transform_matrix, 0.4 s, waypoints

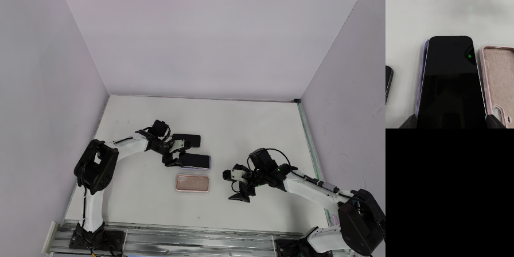R 209 -120 108, -3 71 -71, -100 -1 3, 94. L 352 91 62, -5 -73 -68, -100 -1 9, 71. Camera -117 17 992, 56 3 -83, 5 -100 0
right matrix: -0.017 -0.999 -0.030 0.209 -0.707 -0.009 0.707 -0.120 -0.707 0.033 -0.706 0.108; gripper: 0.094
left matrix: 0.069 -0.996 -0.052 0.352 -0.684 -0.010 -0.730 0.091 0.727 0.086 -0.682 0.062; gripper: 0.071

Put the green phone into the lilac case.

right gripper: 0.095
left matrix: 0.072 -0.997 -0.040 0.363 -0.706 -0.023 -0.708 0.091 0.704 0.080 -0.706 0.048; gripper: 0.030
